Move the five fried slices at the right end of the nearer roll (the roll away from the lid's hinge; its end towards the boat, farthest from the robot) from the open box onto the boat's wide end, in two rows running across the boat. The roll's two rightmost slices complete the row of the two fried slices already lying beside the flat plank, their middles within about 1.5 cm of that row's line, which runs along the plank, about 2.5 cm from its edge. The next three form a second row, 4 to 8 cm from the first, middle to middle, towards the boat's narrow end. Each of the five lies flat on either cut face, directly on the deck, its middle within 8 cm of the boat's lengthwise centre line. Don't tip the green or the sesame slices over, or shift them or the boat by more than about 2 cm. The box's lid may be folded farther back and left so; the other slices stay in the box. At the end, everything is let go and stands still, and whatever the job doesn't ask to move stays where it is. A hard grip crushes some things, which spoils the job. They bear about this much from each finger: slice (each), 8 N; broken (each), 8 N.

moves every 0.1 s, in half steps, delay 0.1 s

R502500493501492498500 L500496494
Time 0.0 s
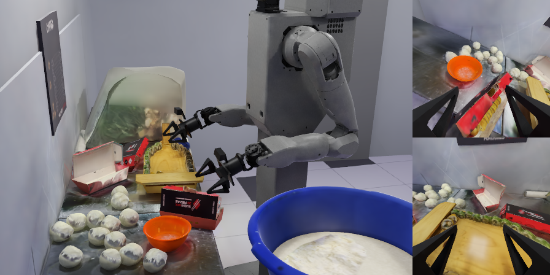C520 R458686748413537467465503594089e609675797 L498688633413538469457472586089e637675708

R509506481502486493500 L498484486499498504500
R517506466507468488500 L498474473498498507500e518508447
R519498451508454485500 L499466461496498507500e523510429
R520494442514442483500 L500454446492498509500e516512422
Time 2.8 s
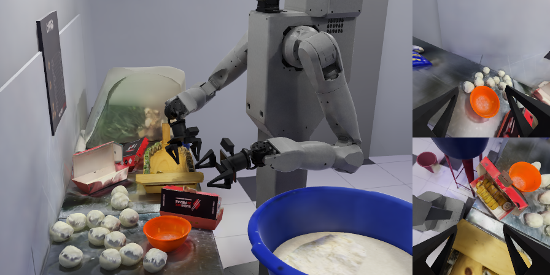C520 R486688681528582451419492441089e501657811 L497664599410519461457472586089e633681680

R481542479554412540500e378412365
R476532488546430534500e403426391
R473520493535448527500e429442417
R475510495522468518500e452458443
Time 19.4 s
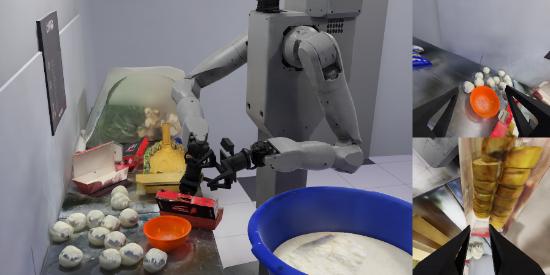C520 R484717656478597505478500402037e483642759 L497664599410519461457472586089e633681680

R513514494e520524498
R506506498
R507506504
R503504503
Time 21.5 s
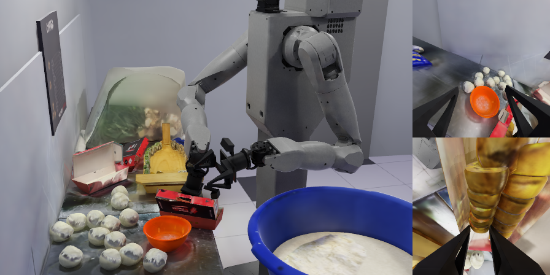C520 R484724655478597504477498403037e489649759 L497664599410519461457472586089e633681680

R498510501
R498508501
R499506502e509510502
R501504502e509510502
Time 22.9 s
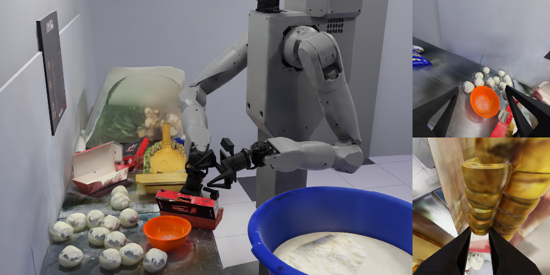C520 R483725655477597504477499403032e490651759 L497664599410519461457472586089e633681680

R502500499500500500495
R502500499500500500509
hold
hold
hold
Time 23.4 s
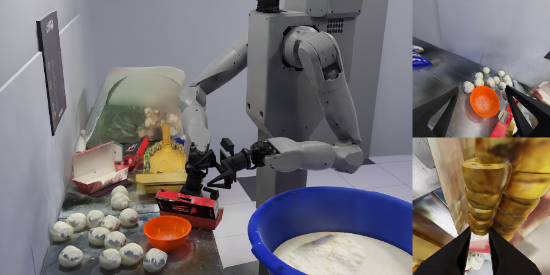C520 R483725655477597504477499403032e490651759 L497664599410519461457472586089e633681680

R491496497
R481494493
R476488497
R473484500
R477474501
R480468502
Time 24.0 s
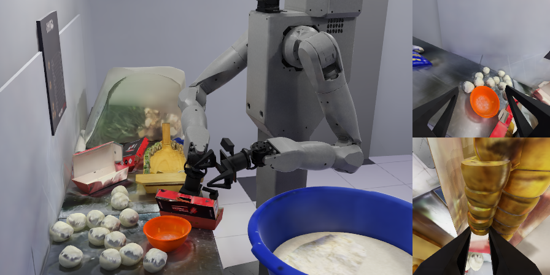C520 R483725655478598505477500403032e490650759 L497664599410519461457472586089e633681680

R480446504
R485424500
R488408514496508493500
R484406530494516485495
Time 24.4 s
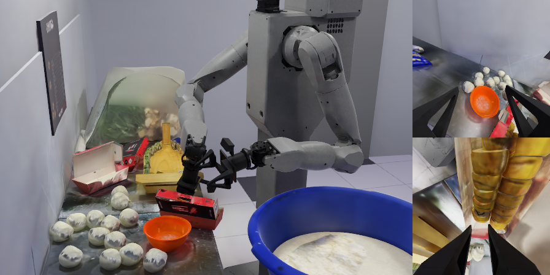C520 R481716657480598506477501403032e487647761 L497664599410519461457472586089e633681680

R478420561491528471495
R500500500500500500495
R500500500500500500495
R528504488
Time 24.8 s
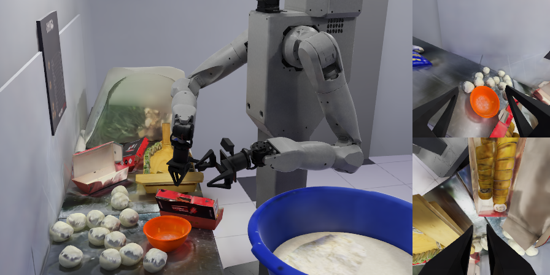C520 R476704662488599504466499406024e483644769 L497664599410519461457472586089e633681680

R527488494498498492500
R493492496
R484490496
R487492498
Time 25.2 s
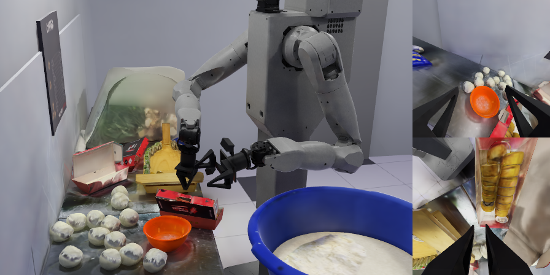C520 R483705661492600504469501405022e484646767 L497664599410519461457472586089e633681680

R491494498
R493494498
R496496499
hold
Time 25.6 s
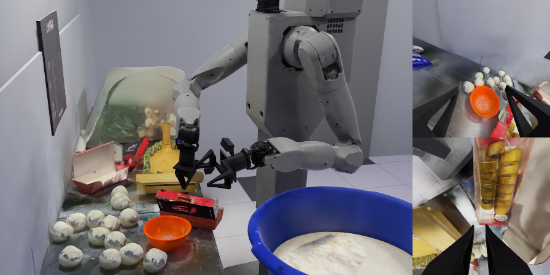C520 R482704661492600504468501405022e484645767 L497664599410519461457472586089e633681680

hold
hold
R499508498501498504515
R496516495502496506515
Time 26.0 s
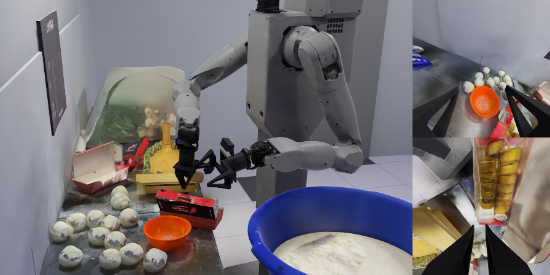C520 R481704661491600503468500405025e484645767 L497664599410519461457472586089e633681680

R493530492503494510509
R498542488504490513500e493486477
R502544487504490513500e494486475
R500534487503492511500
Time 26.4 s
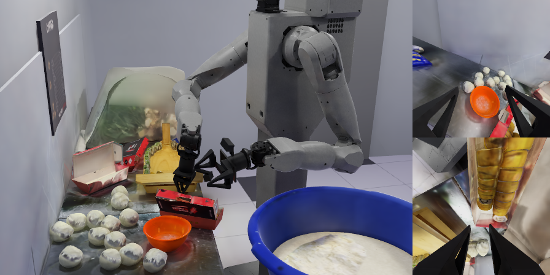C520 R480712660483598505473500404036e484645765 L497664599410519461457472586089e633681680

R495520483500496508500
R503522491
R513520494
R513518496
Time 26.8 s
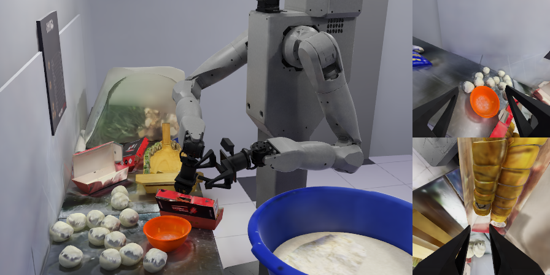C520 R479715658478597505476499403036e484644762 L497664599410519461457472586089e633681680

R511514495
R511514497
R514516498
R513516496
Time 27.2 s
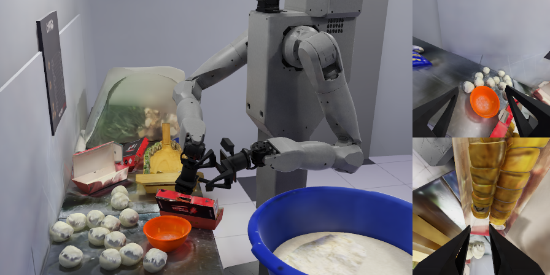C520 R479717657477597505476499403036e485645761 L497664599410519461457472586089e633681680

R510512497
R508506498
R506502498
R504502499
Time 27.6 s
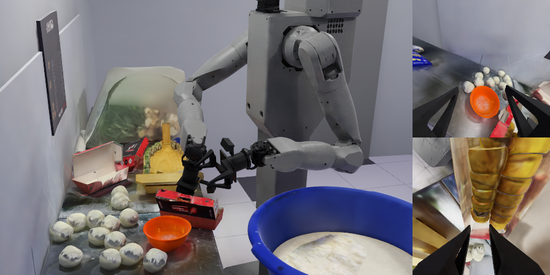C520 R481719657478597505476499403036e486646760 L497664599410519461457472586089e633681680

R504502499
Re507508502
hold
R505504503
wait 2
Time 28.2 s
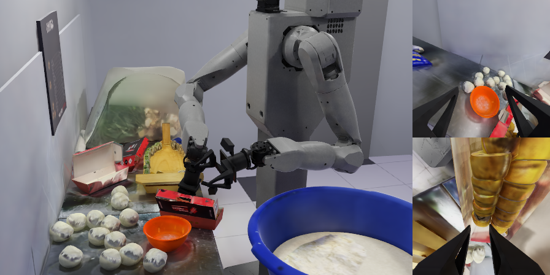C520 R482720657478597505476500403036e487647760 L497664599410519461457472586089e633681680

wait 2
R499504498
R500510500
R502518499
R502520499
R504518499
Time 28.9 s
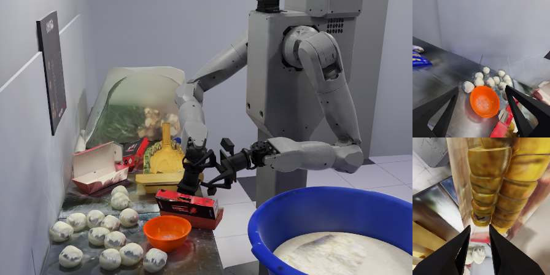C520 R481721657478597505475500403036e487647760 L497664599410519461457472586089e633681680

R504516499
R501516498
R502516499e516516499
R502516501e517518501
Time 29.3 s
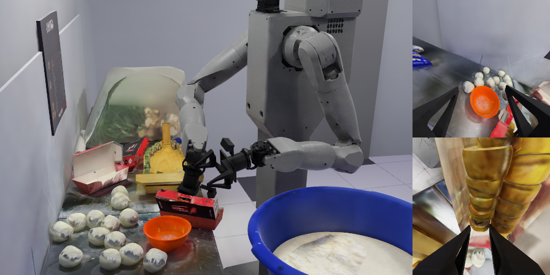C520 R481724656477597505475499403036e488649760 L497664599410519461457472586089e633681680

R507518502
R504510501
R502506501
R502504501
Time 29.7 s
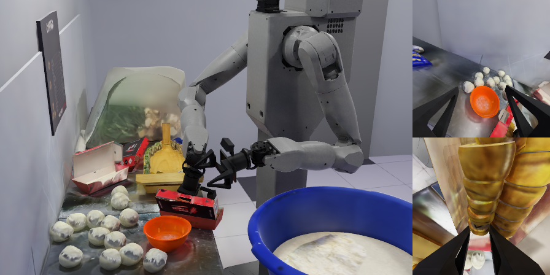C520 R481725656477597504475499403036e490650760 L497664599410519461457472586089e633681680

R502504501
R505504503
R502504501
R502504501
R502502501
R502502501
hold
R501502502500500500495
R501502502500500500495
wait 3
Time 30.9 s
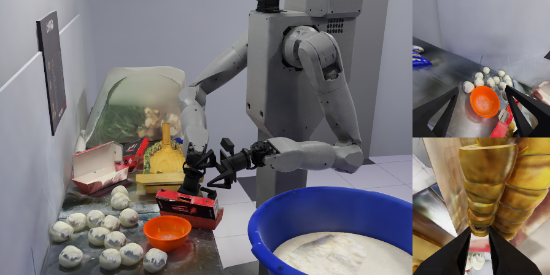C520 R481726656477597504476499403033e490651760 L497664599410519461457472586089e633681680

hold
R502500499500500500495
R502500499500500500495
R500500500500500500495
R500498500500500500509
hold
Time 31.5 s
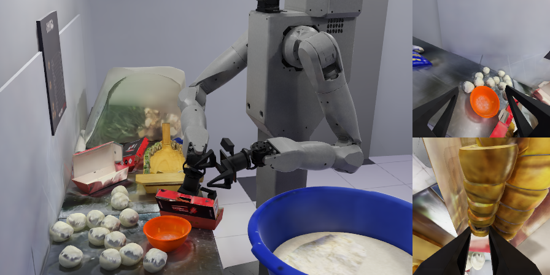C520 R481726656477597504476499403032e490651760 L497664599410519461457472586089e633681680

R493494496
R482490495
R480484496
R476478497
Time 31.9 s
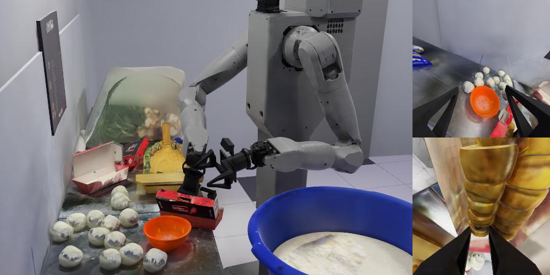C520 R481726656478597505476499403032e490650760 L497664599410519461457472586089e633681680

R479470498
R481462499
R476442503
R479422500
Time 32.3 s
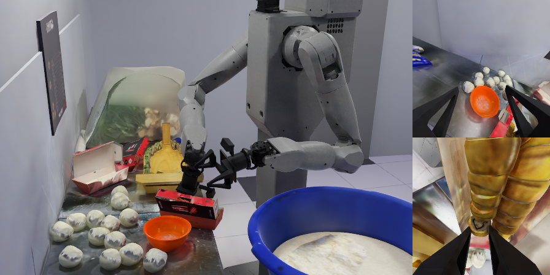C520 R480723658479597507476502403032e489649760 L497664599410519461457472586089e633681680

R479408513494510493500
R479404529493520483500
R478418559489530472500e464470575
R479432577488536466500e468474597
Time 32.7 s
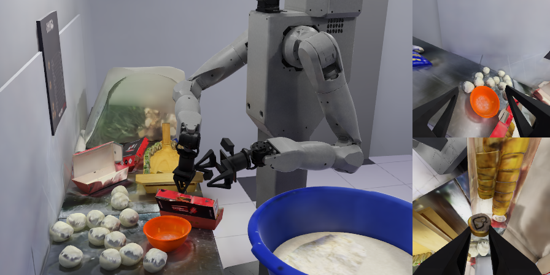C520 R480706661490599505468501405032e484645767 L497664599410519461457472586089e633681680

R471444586485542465500
R469456584483542463500
R479476583479540465500
R488494587479540465500e526514624
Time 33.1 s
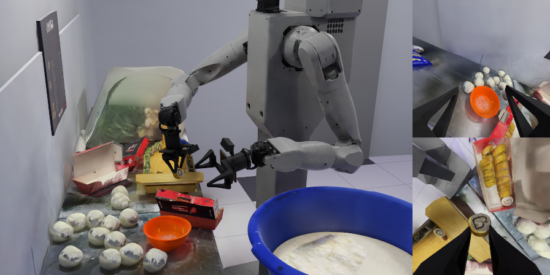C520 R474693675515598491444501417032e482643787 L497664599410519461457472586089e633681680

R488502587477540465500e540516626
R478496586476542468500
R470494576473542473500
R486506558482528480500
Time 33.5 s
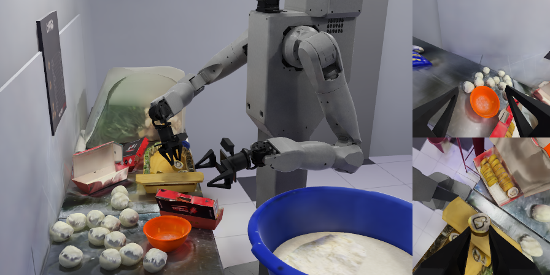C520 R472692689532589468424504435032e490648808 L497664599410519461457472586089e633681680

R495512552482524482500
R500506535486518488500
R494504542483520486500
R488502537484518490500
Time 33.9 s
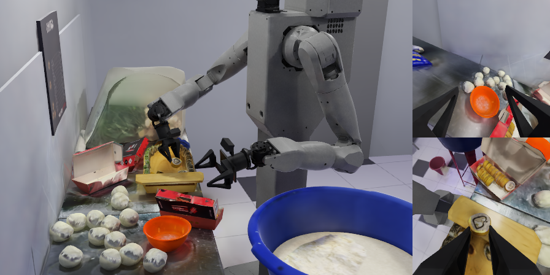C520 R472694698537580452415508447032e500651821 L497664599410519461457472586089e633681680

R483498541481522491500
R488502537485520492500
R491502538482522489500
R492508536483520491500
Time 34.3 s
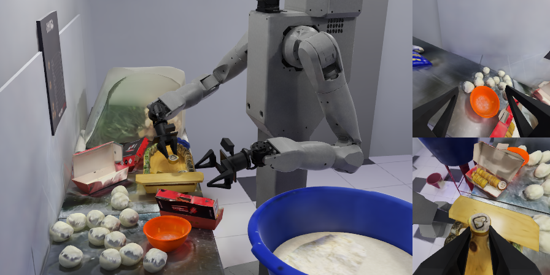C520 R468693704533570437409507460032e508652831 L497664599410519461457472586089e633681680

R499514540481520491500
R494508537483520493500
R492514538481522493500
R493518533482518495500
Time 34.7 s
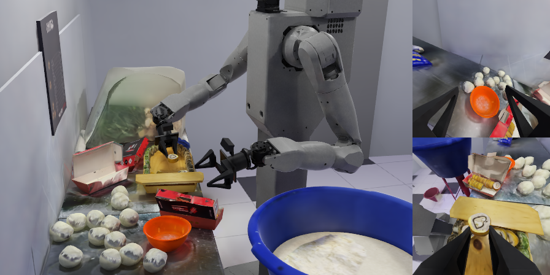C520 R468695711528559424405509472032e518654839 L497664599410519461457472586089e633681680

R490520536479522494500
R493520531481520493500
R495542525488514495500e543518506
R496556514493510498500
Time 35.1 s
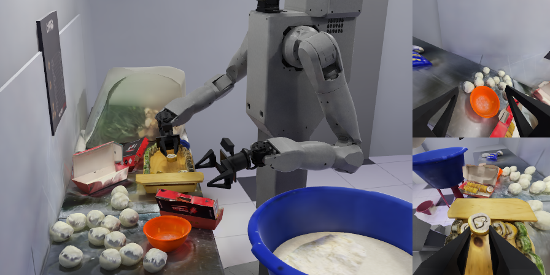C520 R467698717519546414402510483032e527655843 L497664599410519461457472586089e633681680

R498542501496506499500
R494520495
R491502497
R485494500
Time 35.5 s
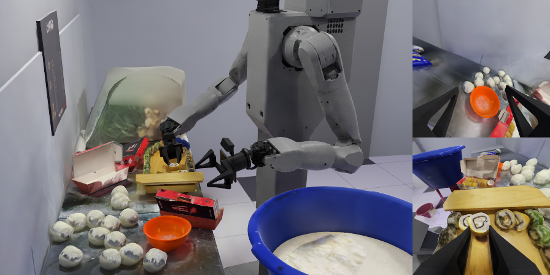C520 R469708718518544412402512486032e532658842 L497664599410519461457472586089e633681680

R485492500
R485490500
R487490500
R487492500
R489494499
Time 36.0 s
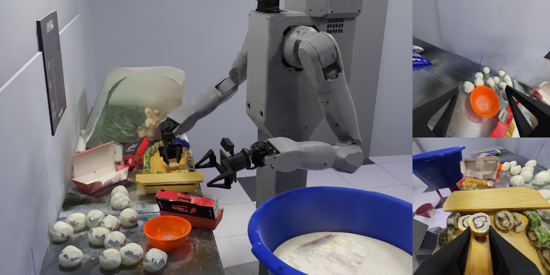C520 R468707718518544412402512486032e532658842 L497664599410519461457472586089e633681680

R496496499
hold
hold
hold
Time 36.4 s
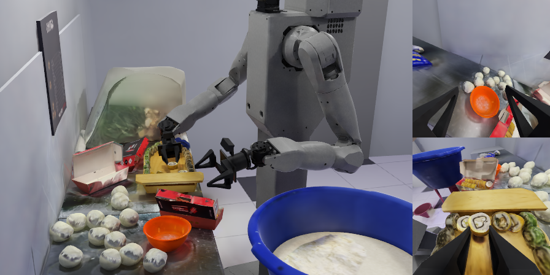C520 R467707718517544412402511486032e531659842 L497664599410519461457472586089e633681680

R499508498
R499514498
R496522495
R497524490
R497520490
R503514489
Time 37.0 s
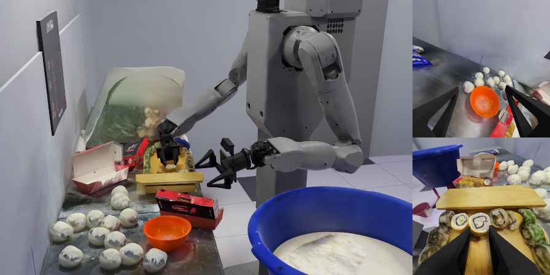C520 R465710717516544412401510487032e531660840 L497664599410519461457472586089e633681680

R501512489
R500510487
R501508489
R503506489
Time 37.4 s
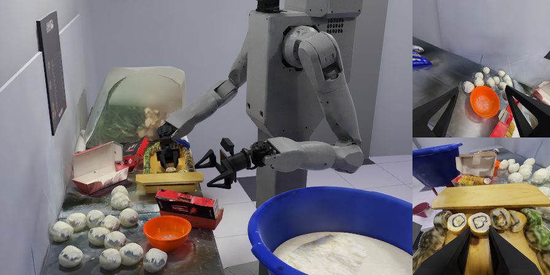C520 R465712716517544412401510486032e531661838 L497664599410519461457472586089e633681680

R502508491
R500506494500500500514
R501502496500500500512
R501500498500500500507
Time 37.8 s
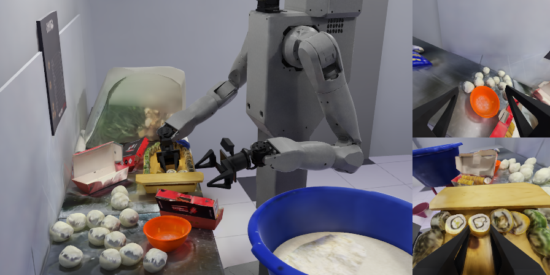C520 R466713714517544412401510486041e531662837 L497664599410519461457472586089e633681680

hold
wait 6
R498494509
R496488516
R497476524
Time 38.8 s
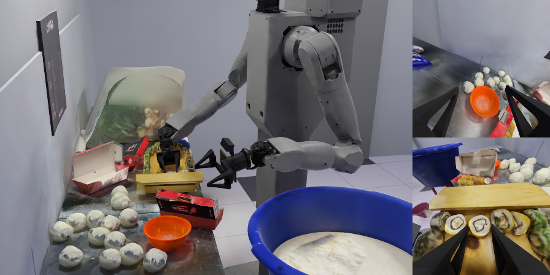C520 R466713715517544412401510486044e531661837 L497664599410519461457472586089e633681680

R497464526
R496450516516484506500
R499452504529472508500
R495458497523476508500
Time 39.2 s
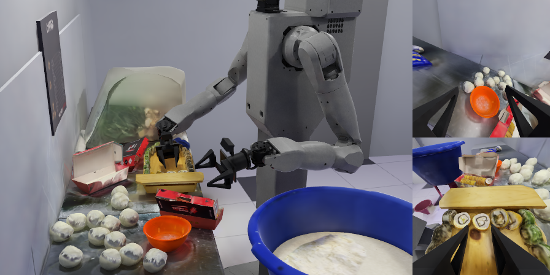C520 R467708719522551417402511481044e528658841 L497664599410519461457472586089e633681680

R482448482519478513500
R490472488517482509500
R500476485521478508500
R498474486515482508500
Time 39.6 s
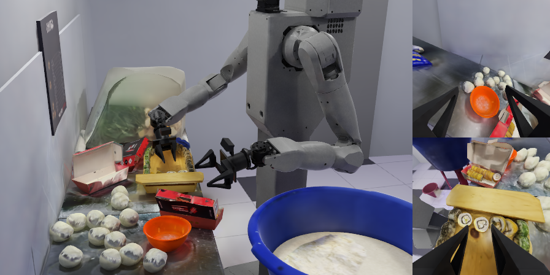C520 R465701716530564429406508467044e517653838 L497664599410519461457472586089e633681680

R503480476518478511500
R501482477516482510500
R499476469519478513500
R501478475514482511500
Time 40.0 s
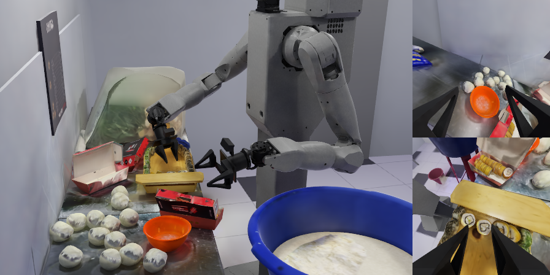C520 R467700713536574444411508455044e509651833 L497664599410519461457472586089e633681680

R500482466517478516500
R502484472512482513500
R508486464517478516500
R508486471514482511500
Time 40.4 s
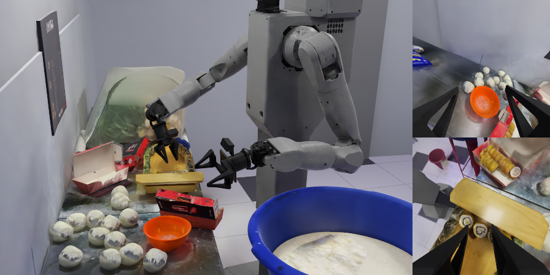C520 R468698708535584458418506443044e501649826 L497664599410519461457472586089e633681680

R510488457518476518500
R516486441523466527500
R521484423525460534500
R526476407520460534500
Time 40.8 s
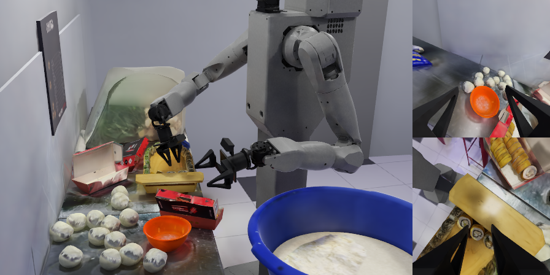C520 R471698702529593479429506429044e492647815 L497664599410519461457472586089e633681680

R528480404519460536500
R530488403517460537500e440458382
R530496399515462537492e446452374
R525502394516460541492e453450364
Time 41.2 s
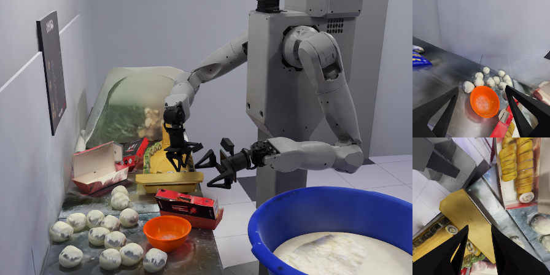C520 R479697685509600498451503413043e482642794 L497664599410519461457472586089e633681680

R515512381513462544495e470460350
R523522366510462541500e490472342
R525544380505472532500e511494363
R527564396502478522500e528514385
